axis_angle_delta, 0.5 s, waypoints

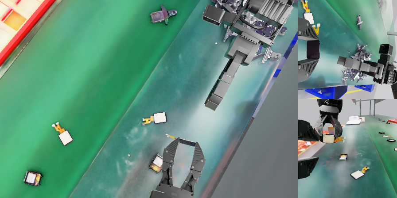R 284 -70 135, -8 92 -38, -1 -39 -92, 35. L 281 57 126, 18 -86 -48, -93 -31 19, 41. Camera 366 102 707, 10 -16 -98, -84 -54 0

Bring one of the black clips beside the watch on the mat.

right position: 1.3 -8.4 -0.5; rotation: -0.98 0.04 0.18 34.4; gripper: 3.4
left position: 0.3 2.9 -1.5; rotation: 0.53 0.51 0.68 32.8; gripper: 3.8
